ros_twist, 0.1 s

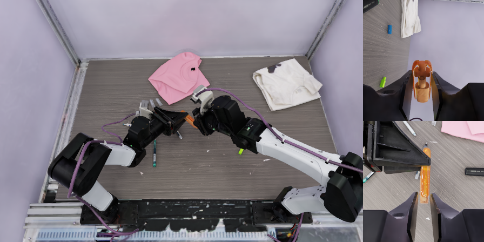R 278 -14 197, 60 62 -51, 72 -70 0, 19. L 320 35 157, 74 -66 -14, 11 -8 99, 25. Camera -159 15 966, 49 3 -87, 0 -100 -3

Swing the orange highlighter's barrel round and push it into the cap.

right_twist: {linear: {x: 0.000, y: 0.000, z: 0.000}, angular: {x: 0.00, y: 0.00, z: 0.00}}
right_gripper: {position: 0.019}
left_twist: {linear: {x: 0.005, y: 0.006, z: 0.003}, angular: {x: 0.00, y: -0.04, z: 0.03}}
left_gripper: {position: 0.000}
